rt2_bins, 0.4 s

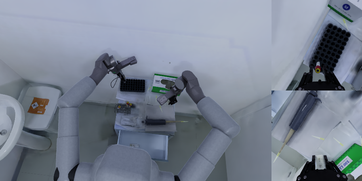R 477 -217 77, -13 13 -98, 76 65 -1, 24. L 618 103 82, 14 -29 -95, -86 -50 2, 29. Camera 55 -23 1147, 41 3 -91, 11 -99 2

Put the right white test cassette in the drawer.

0 87 145 135 124 133 88 214 115 127 159 135 123 117 146
